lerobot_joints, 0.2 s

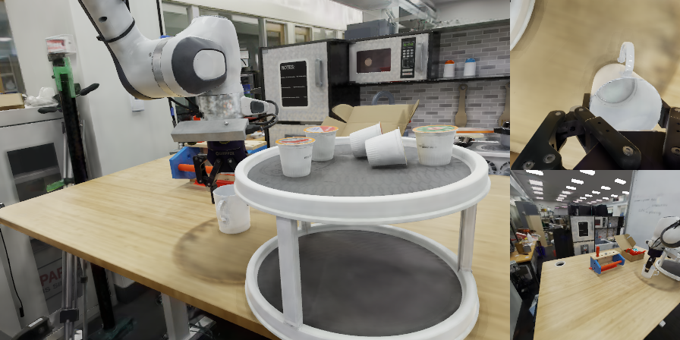R joints 9 15 -10 -132 5 148 -19, 529 -7 58, 0 1 -100, -24 97 1, 72. Camera -17 -419 310, 81 52 -27, 52 -85 -9
{"j1.pos": 9.0, "j2.pos": 15.0, "j3.pos": -9.6, "j4.pos": -131.8, "j5.pos": 5.4, "j6.pos": 147.8, "j7.pos": -19.4, "grip.pos": 81}

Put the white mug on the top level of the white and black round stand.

{"j1.pos": 9.4, "j2.pos": 15.2, "j3.pos": -9.9, "j4.pos": -131.5, "j5.pos": 4.7, "j6.pos": 147.6, "j7.pos": -18.1, "grip.pos": 36}
